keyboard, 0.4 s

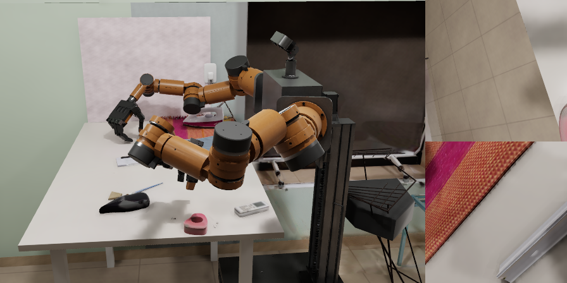R -417 780 2251, 55 82 17, 82 -56 7, 60, tips -96 -72 151, -109 -132 154, -82 -146 152, -38 -90 41, -19 -109 34. L -105 674 1406, 5 86 -51, -52 46 72, 151, tips -93 47 166, -182 206 116, -156 229 115, -37 91 43, -19 109 34. Camera 820, 0 34 94, 100 0 0

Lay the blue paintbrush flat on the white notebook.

R> d1 r18 x2 middle -1 -1 0 L> x1
